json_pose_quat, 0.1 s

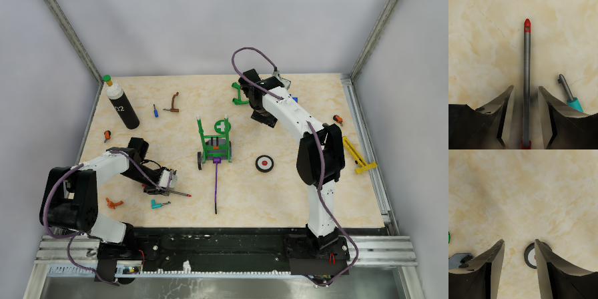R 415 -169 133, 41 -35 -84, -55 -83 8, 37. L 199 193 20, -11 -66 -74, -98 21 -4, 30. Camera -158 -46 946, 49 4 -87, 1 -100 -4
{"right": {"position": [0.415, -0.169, 0.133], "rotation": [0.115, 0.922, -0.267, 0.257], "gripper": 0.037}, "left": {"position": [0.199, 0.193, 0.020], "rotation": [0.267, 0.579, -0.732, 0.240], "gripper": 0.030}}

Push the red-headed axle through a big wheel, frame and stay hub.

{"right": {"rotation": [0.114, 0.922, -0.267, 0.257]}, "left": {"gripper": 0.000}}
